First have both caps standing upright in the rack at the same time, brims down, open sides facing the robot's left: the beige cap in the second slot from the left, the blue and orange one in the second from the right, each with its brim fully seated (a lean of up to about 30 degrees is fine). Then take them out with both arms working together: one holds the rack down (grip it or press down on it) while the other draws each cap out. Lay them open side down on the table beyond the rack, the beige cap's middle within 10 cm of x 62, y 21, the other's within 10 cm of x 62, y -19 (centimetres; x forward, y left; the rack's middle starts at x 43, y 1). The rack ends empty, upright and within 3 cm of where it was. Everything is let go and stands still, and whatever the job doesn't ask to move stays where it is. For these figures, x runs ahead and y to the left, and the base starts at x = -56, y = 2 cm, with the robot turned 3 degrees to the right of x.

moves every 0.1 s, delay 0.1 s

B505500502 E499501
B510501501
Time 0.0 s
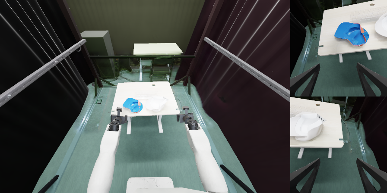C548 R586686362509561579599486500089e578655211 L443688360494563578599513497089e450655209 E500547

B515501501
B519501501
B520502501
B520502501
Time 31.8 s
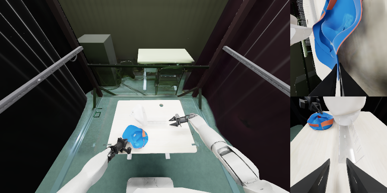C548 R559711354411546499498499600039e603636259 L461720318541565564479575438006e398632193 E500547

L502480464500500498495
L517476460500499492495
L529474463500498487495
L549473467498497479495
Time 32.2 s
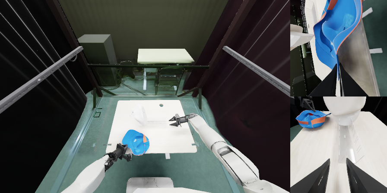C548 R559711354411546499498499600039e603636259 L465715303545564562485574435005e396628185 E500547

L564471469497497473495
L570471483497495471495
L569471495497493472495
L570471507497491471495
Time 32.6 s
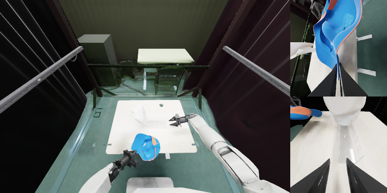C548 R559711354411546499498499600039e603636259 L487708294561551561511571430005e402630177 E500547

L569470513497490470495
L544478513499493481495
L542478515499493482495
L525485511499495488495
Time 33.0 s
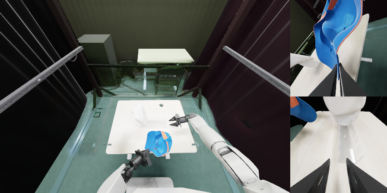C548 R559711354411546499498499600039e603636259 L511700295569533564539558428005e419639175 E500547

L535481515498493482495
L528482511500495486495
L531482523498493483495
L535480534497492480495
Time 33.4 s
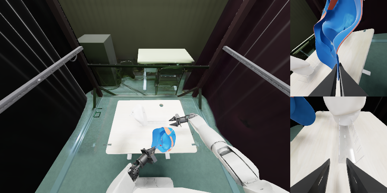C548 R559711354411546499498499600039e603636259 L524695299571521567554545429005e432645177 E500547

L526480557497491479495
L518478571498491481495
L507479583499491483495
L501481587499491483495
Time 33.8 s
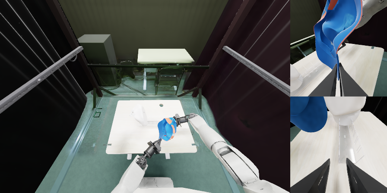C548 R559711354411546499498499600039e603636259 L532691321567507574571523433005e447651189 E500547

L504487573499493486495
L506492560499494490495
L507498541501497494495
L506505529501498497495
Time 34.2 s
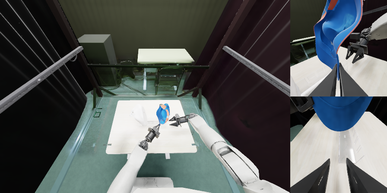C548 R559711354411546499498499600039e603636259 L534689345564499577577511437005e457654205 E500547

L502505518
L499502514
L497497509
L496498506
